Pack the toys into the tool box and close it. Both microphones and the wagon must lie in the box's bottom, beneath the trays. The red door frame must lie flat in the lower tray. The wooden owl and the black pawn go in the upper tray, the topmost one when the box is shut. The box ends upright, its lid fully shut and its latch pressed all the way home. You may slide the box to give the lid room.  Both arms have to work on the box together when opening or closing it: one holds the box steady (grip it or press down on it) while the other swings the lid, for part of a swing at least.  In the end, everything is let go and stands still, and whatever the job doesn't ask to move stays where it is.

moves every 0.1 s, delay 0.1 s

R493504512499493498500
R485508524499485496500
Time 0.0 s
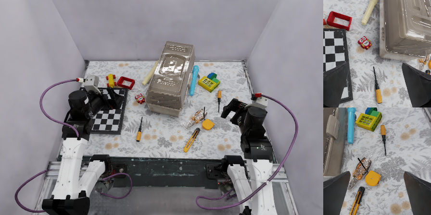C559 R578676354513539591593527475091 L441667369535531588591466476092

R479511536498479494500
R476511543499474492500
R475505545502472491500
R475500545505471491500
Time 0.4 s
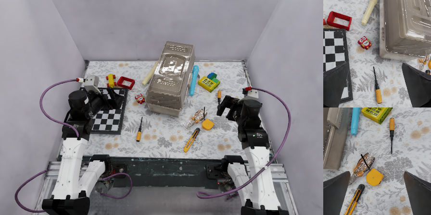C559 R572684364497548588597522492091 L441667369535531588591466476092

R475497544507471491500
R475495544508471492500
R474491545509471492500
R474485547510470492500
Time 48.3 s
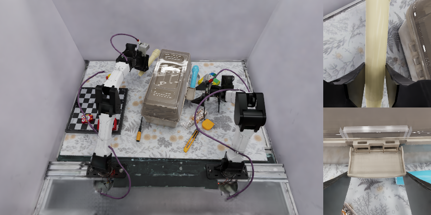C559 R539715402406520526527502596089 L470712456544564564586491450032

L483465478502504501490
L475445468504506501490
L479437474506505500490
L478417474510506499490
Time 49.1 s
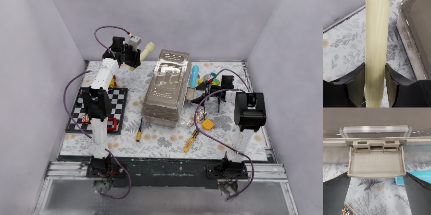C559 R539715402406520526527502596089 L457686445547558566582498443032

L481441440502510500490
L488451434500511501490
L495466432498511501490
L499475433497510501490
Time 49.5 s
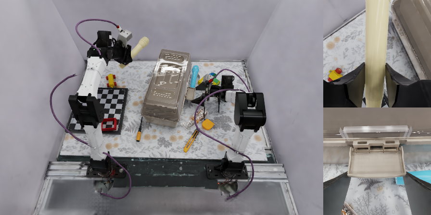C559 R539715402406520526527502596089 L451669430551556565578503437032

L501484439497509500490
L502491441496508500490
L503495441496507500490
L505497439496507500490
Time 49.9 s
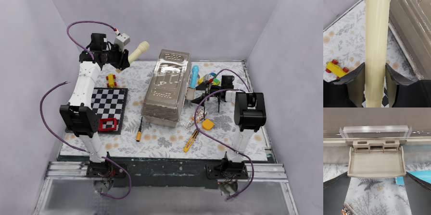C559 R539715402406520526527502596089 L451666415554558561574503433032

L505496451497506500490
L507496451497506499490
L508498449497506499490
L509504441495507500490
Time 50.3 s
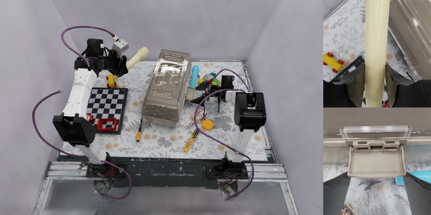C559 R539715402406520526527502596089 L450665406554559560573503431032

L510502448496506499490
L511499448497507499490
L510502447496507499490
L510507442494507500490
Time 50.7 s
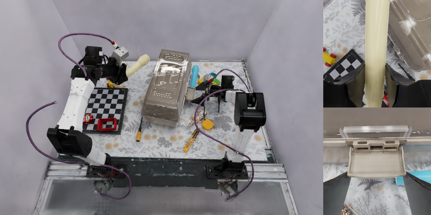C559 R539715402406520526527502596089 L451665393556559558570504429032

L510506449494507500490
L510506448495506500490
L509508447494506500490
L508512441493506500490
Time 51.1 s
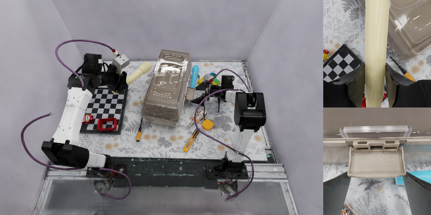C559 R539715402406520526527502596089 L454664381558560555566504425032

L506509450494505500490
L505509450494505501490
L506510449493505501490
L506514443492505502490
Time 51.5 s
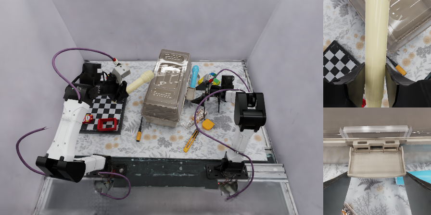C559 R539715402406520526527502596089 L456664369561561552563504422032

L503514451492503502490
L502514451492503502490
L503517451491502502490
L505521447490502503490
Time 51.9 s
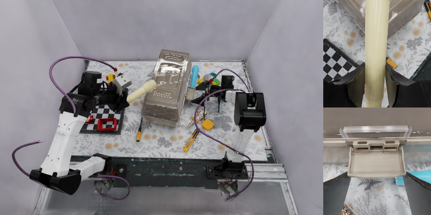C559 R539715402406520526527502596089 L457664356563561548558504418032

L507526446490503503490
L507529449491502503490
L504530460491500503490
L507536468491499503490
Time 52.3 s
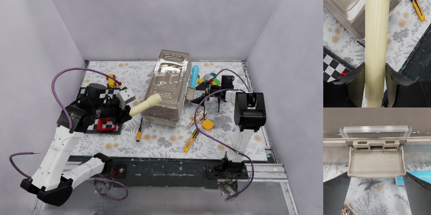C559 R539715402406520526527502596089 L462669341566564540550503414032

L509540476493499503490
L510539482494498503490
L513539490496499502490
L515537498498498501490
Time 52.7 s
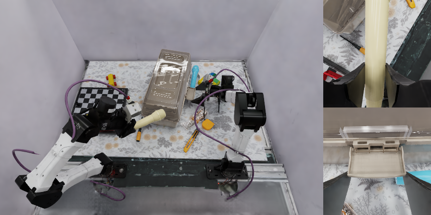C559 R539715402406520526527502596089 L465680333565568533546499411032

L517541502
L519544502500499500490
L520542505501500499490
L521541507
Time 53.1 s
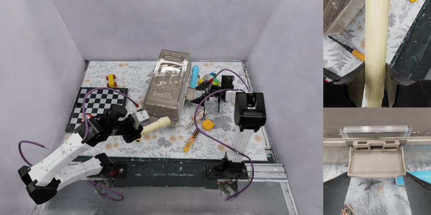C559 R539715402406520526527502596089 L470694332564571530544499410032

L517530507502499498490
L518531507501500498490
L519533506501501498490
L521541505
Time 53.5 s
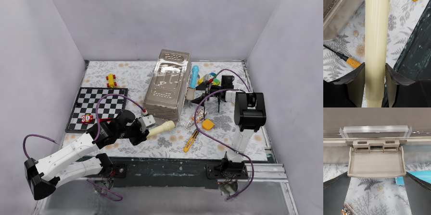C559 R539715402406520526527502596089 L476703334565570530542500409032

L517534503501501499490
L515533504
L513530505502499497490
L510530504501499497490
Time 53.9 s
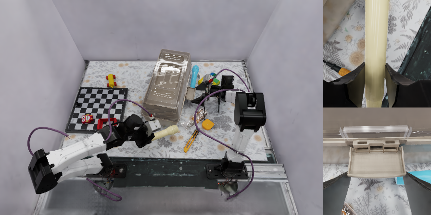C559 R539715402406520526527502596089 L480714334565570528539500408032

L506530502
L504524502
L502521501
L501519500
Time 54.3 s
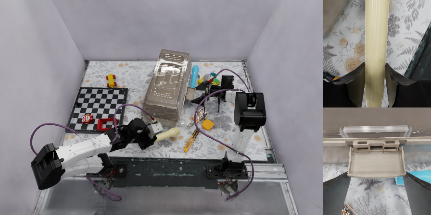C559 R539715402406520526527502596089 L482723335566570528539500408032

L500517499
L499515499
L498515498
L497515497
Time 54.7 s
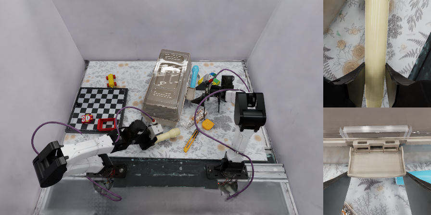C559 R539715402406520526527502596089 L483726335567569529539501408032

L497516497
L497515497
L497512497
L496509497
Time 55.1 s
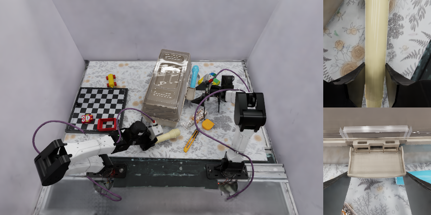C559 R539715402406520526527502596089 L483728336567569529539501408032

L496507496
L495508495
L494509495
L494509495
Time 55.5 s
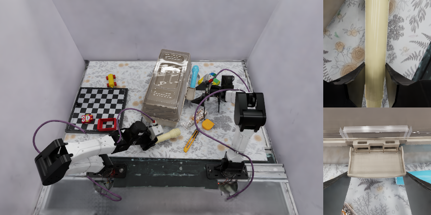C559 R539715402406520526527502596089 L483729335567568529539501408032

L495507496
L498503498
hold
hold
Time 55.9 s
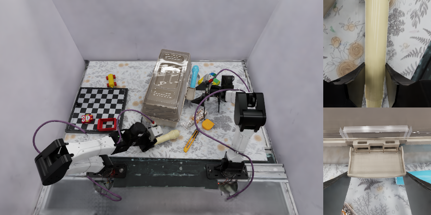C559 R539715402406520526527502596089 L482730335566569528540499408032

hold
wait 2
L500499500501500500517
L500499500501500500517
L500499500501500500517
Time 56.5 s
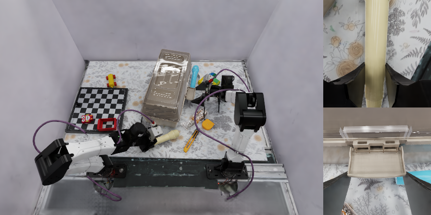C559 R539715402406520526527502596089 L482730335566569529540500408046

hold
L498503499
L497503499
L498503498
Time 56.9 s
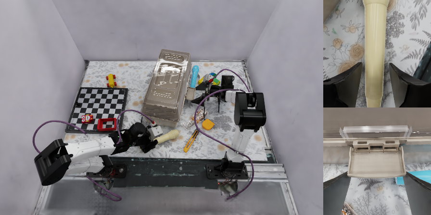C559 R539715402406520526527502596089 L482730335567568530540501408048

L498503499
L498502499
L498489499
L498476499
L499456502499499501500
L504438507500498499500
L506429516500493499500
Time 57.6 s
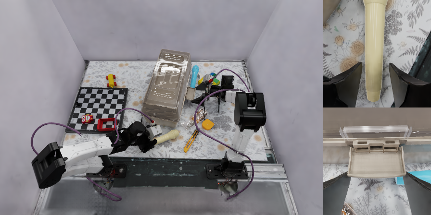C559 R539715402406520526527502596089 L483720335567568530540501408048

L503432520499488501500
L500435526497483503500
L499437531497480503500
L498438533497478503500
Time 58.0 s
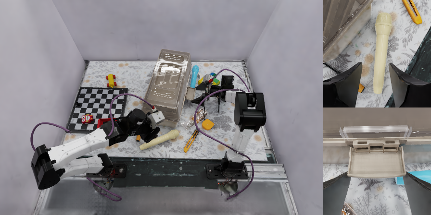C559 R539715402406520526527502596089 L487697342566565538550500413048

L498437534497477503500
L498439536497477503505
L499441538497477502505
L499451544498477502500
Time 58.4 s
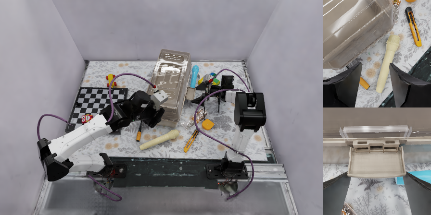C559 R539715402406520526527502596089 L491677353558565550566500425053

L500458548498477502500
L501475549498479502500
L501487549498481502500
L501496547499483502500
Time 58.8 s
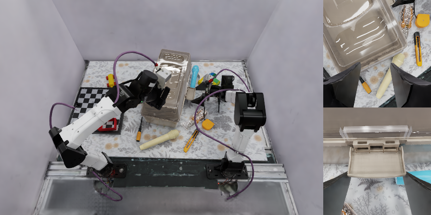C559 R539715402406520526527502596089 L494667368547566559579500438053

L500496534499488501500
L502496536501488500500
L503497538501488499500
L506497546502486498500
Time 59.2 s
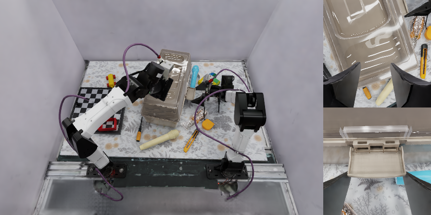C559 R539715402406520526527502596089 L496668378539567563585500447053

L504498539502488499500
L505500539502488499500
L505498541503488498500
L507497547504487497500
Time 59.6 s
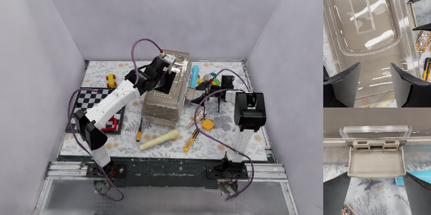C559 R539715402406520526527502596089 L499671389532568566590500455053

L503499541503488498505
L502500536502489498506
L502497531503490498500
L501494528503491498500
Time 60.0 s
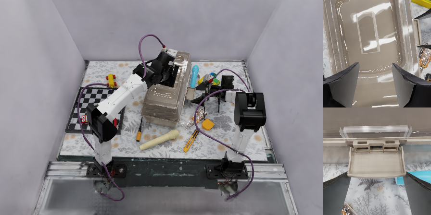C559 R539715402406520526527502596089 L503674399527567569593500464058

L499496525502491499500
L497498521501492500500
L496499518501493500500
L495499515501494500500
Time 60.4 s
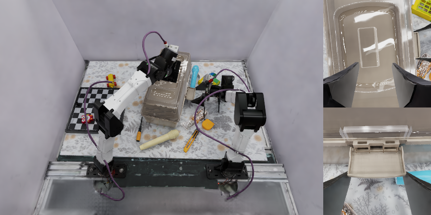C559 R539715402406520526527502596089 L505674405524566571595499469058

L495498514501494500500
L495497515501494500500
L495497516501494500500
L494498513501495501500
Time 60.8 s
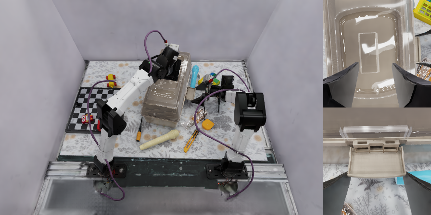C559 R539715402406520526527502596089 L506675408522566572596499471058

L493498510501496501500
L493497507501497501500
L493496506501497500500
L493495506501497500500
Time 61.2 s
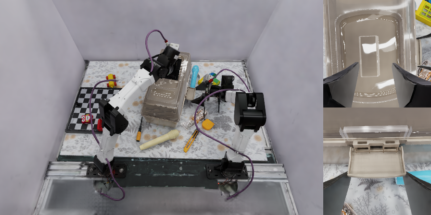C559 R539715402406520526527502596089 L505675409521566572596499472058

L493495506501497500500
L494496506
L496499504
L498501501
L500502499
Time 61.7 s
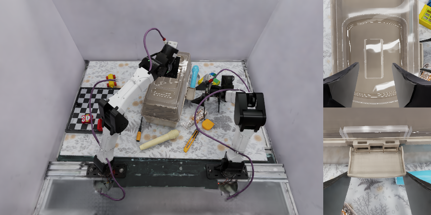C559 R539715402406520526527502596089 L504674410520565573597499475058

hold
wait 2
R500502501 L499505499
R500504500 L497510498500499500500
R500504500 L497510498
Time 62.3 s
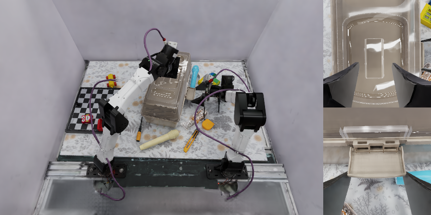C559 R539715402406520526527502596089 L503676410519567572597500475058

R500504500 L497506498
R500504500 L498494500504499497500
R500504500 L498492500505499496500
R500504500 L498489499505499496500
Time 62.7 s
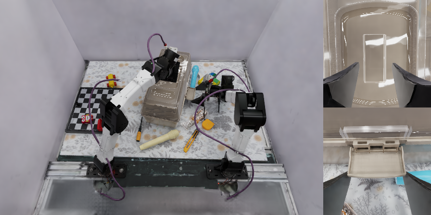C559 R539715402406520526527502596089 L503682410517568571597502476058

R500504500 L498492499504500497500
R500504500 L498495499503500498500
R500504500 L498498498503500498500
R500504500 L497500498
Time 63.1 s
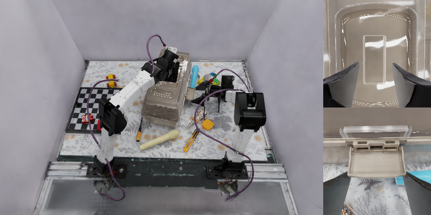C559 R539715402406520526527502596089 L503682411518567572597500476058

R500504500 L497500497
R500504500 L497500497
R500504500 L497500497
R500504500 L497500496
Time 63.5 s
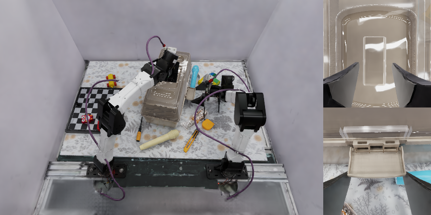C559 R539715402406520526527502596089 L503682411518565574597500477058

R500504500 L497500495
R500504500 L497500496
R500504500 L497500496
R500504500 L498500496
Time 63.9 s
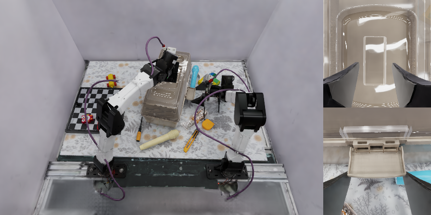C559 R539715402406520526527502596089 L503682411518564574597499477058

R500503500 L498500497
R500504500 L498500497
R500504500 L499500497
R500504500 L499500498
R500504500
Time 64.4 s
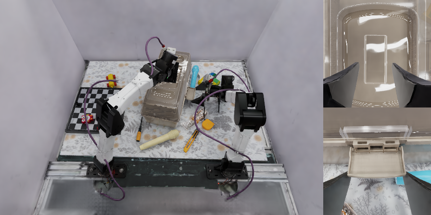C559 R539715402406520526527502596089 L503682410518565574597499477058

R500504500
R500504500
R500504500 L500500499499500500460
R500504500 L500500500500500500460
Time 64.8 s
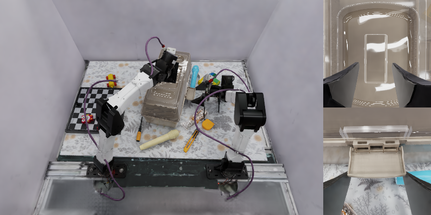C559 R539715402406520526527502596089 L502682410518565574597500477048

R500504500 L501500500500500500460
R500504500 L500500501500500500464
R500504500 L500500501500500500464
R500503500 L500500501500500500464
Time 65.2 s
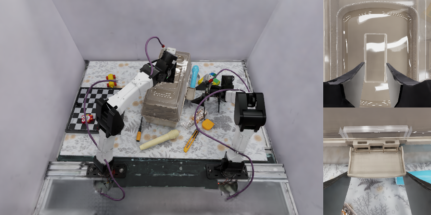C559 R539715402406520526527502596089 L502682410518565573597499477037

R500503500
R500504500
R500503500 L498488504503499496490
R500503500 L496476508506499492490
R500504500 L490469510505499486490
R500504500 L483461512505499479490
R500503500 L475457513503499473490
R500503500 L472457514502500470490
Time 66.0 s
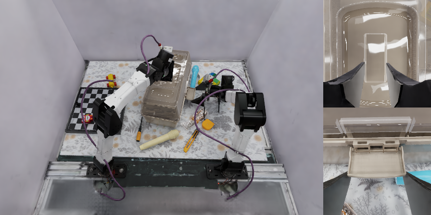C559 R539715402406520526527502596089 L499679411526565571596487476037

R500503500 L469460514502500469490
R500503500 L467463513501500469490
R500503500 L465467513501500469490
R500503500 L464472513500500469490
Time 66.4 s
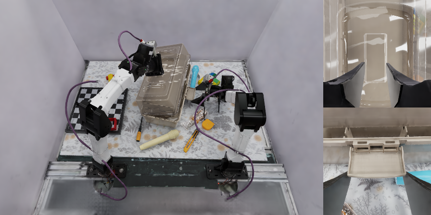C559 R539715402406520526527501596089 L490673413544560567589459478037

R500503500 L463477512499500470490
R500503500 L463481511499500470490
R500503500 L463486511498500471490
R500503500 L463491510498500471490
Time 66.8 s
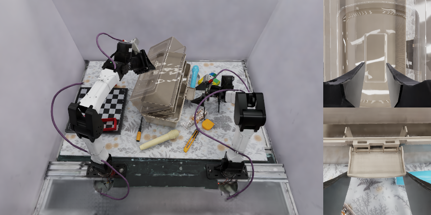C559 R539715402406520526527501596089 L479670416560549563573434482037

R501502500 L463495510497500472490
R501502500 L463499510496500472490
R501502500 L464504509496500472490
R501502499 L464508509495500472490
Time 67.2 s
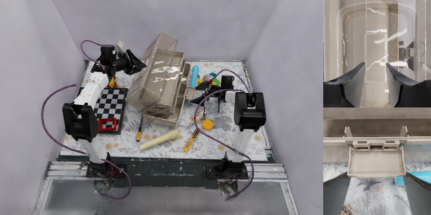C559 R539715402406520526527501596089 L469671418571535561553416487037

R501502499 L465512509494500472490
R501502499 L466515510494500472490
R502502499 L475512508495500479490
R502502499 L478514508495500480490
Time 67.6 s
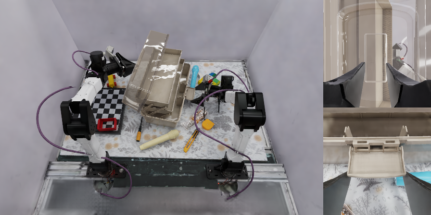C559 R539715402405520526527500596089 L459673420578520560530405493037

R502502499 L480514507495500481490
R502502499 L480516507495500480490
R502502499 L485513506496500485490
R502502499 L487512505497500487490
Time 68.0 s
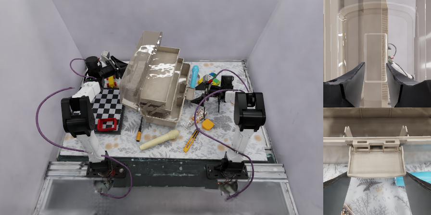C559 R539715402405520526527500596089 L454676421580510559515401497037

R502502499 L489511505497500488490
R502502499 L489511505497499488490
R501502499 L490511505497499489490
R502502499 L491511504497499490490
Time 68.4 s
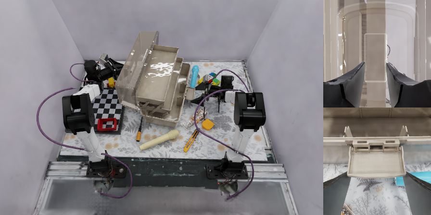C559 R539715402405520526527500596089 L452679422581504558506400499037

R502502499 L491510504497499490490
R502502499 L492510504497499490490
R502502499 L494508503498499492490
R502502499 L496506503498499494490
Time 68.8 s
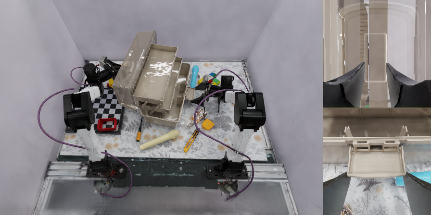C559 R539715403405520526527500596089 L450680422581500558500400500037

R502502499 L497505502498499496490
R502502499 L498505502499499497490
R502502499 L498504502499499497490
R502502499 L498504502499499497490
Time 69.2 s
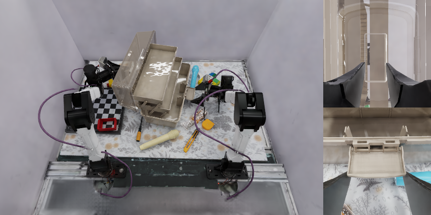C559 R539715403406520526527500596089 L449680423582499558498400501037

R502502499 L499504502
R502501499 L499503502
R502502499 L500502501
R502502499 L501502501
